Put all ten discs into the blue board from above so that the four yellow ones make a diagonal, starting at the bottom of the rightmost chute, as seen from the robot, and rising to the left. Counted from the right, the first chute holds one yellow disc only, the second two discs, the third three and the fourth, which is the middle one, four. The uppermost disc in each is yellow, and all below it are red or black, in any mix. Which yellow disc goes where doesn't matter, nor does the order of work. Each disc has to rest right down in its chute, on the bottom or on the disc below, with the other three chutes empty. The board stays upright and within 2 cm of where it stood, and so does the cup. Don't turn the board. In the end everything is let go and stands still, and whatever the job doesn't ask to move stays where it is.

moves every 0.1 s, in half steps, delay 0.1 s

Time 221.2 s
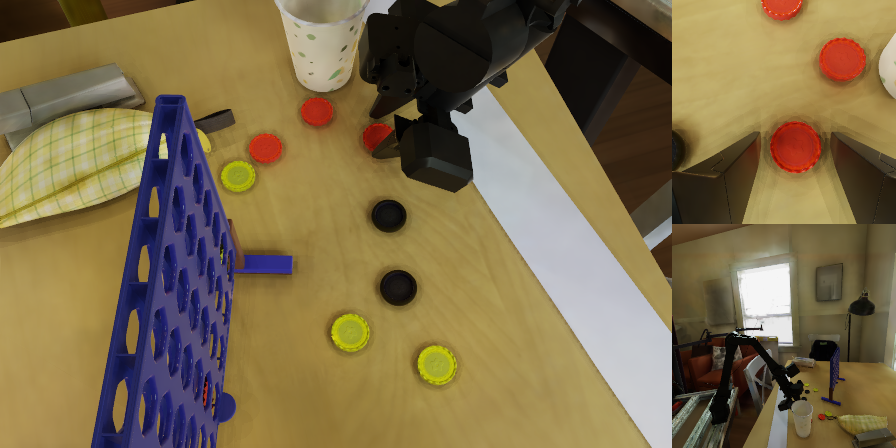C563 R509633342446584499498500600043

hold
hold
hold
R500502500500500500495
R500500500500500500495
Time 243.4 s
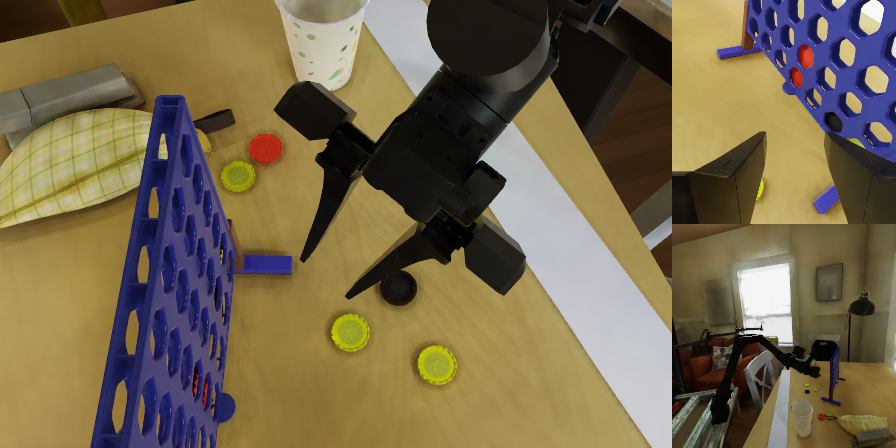C563 R500609295443560444421477557036

R570596543521504445500
R556568535515504458500
R533536522510504476500
R514514508503502490500
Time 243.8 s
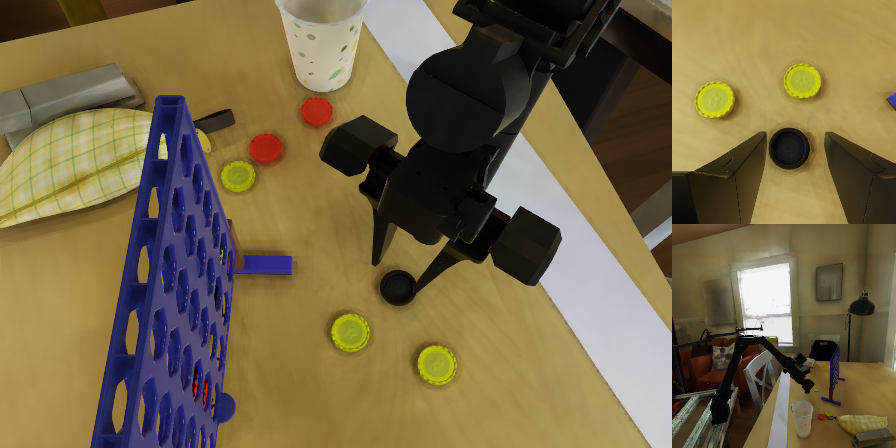C563 R513626303466582454418498558036

R502504504
hold
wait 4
R498502496500500500507
R498510496500500500507
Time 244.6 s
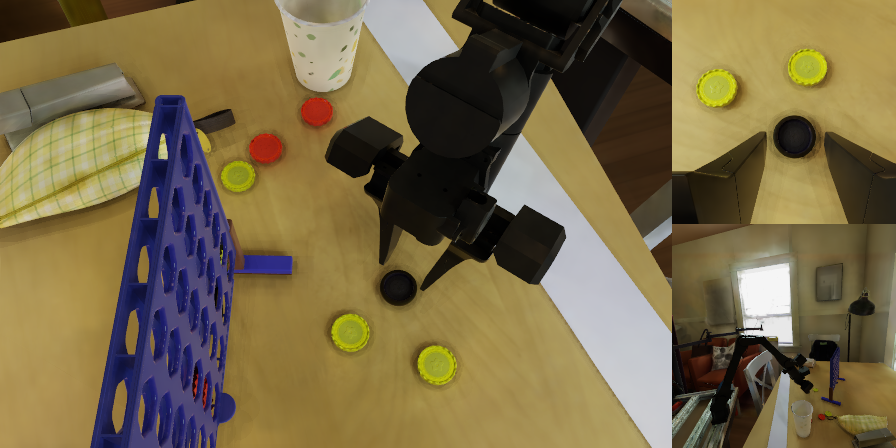C563 R514627303468584455419500558037

R496508495500500500505
R497510498
R498508496
R498508496
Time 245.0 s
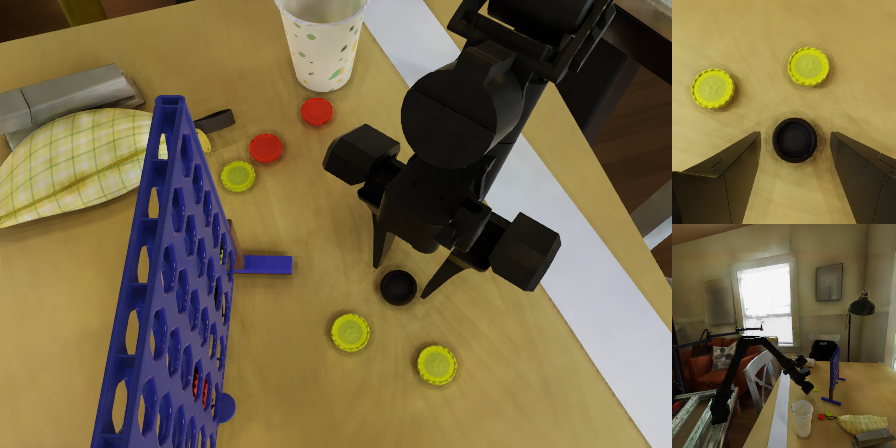C563 R514629303468584456419500558043

R498508496
R497508498
R498508496
R498508496
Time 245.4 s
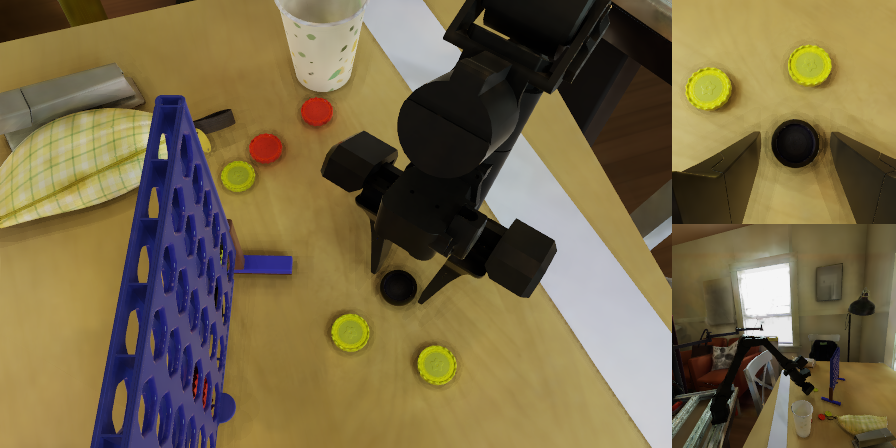C563 R513631302468584456419500558043

R498508496
R498508496
R498508496
R498506496
